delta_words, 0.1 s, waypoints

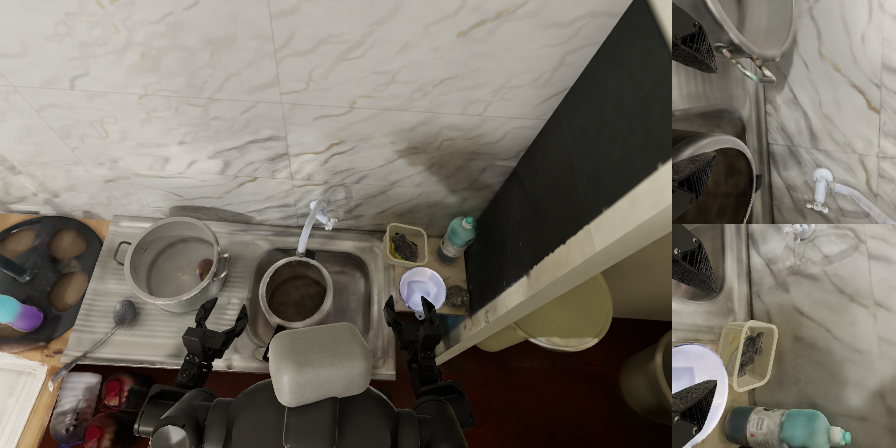R 230 1123 348, -3 33 94, 99 10 0, 86. L -277 1129 328, 22 33 92, 97 -1 -23, 78. Camera 1280, 2 89 46, 100 -2 0

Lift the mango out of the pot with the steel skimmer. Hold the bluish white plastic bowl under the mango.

R right 9 down 4 near 3 tipnear 3 cw 3 tipleft 2 close 5 L left 35 down 4 near 27 tipnear 1 tipleft 1 close 8
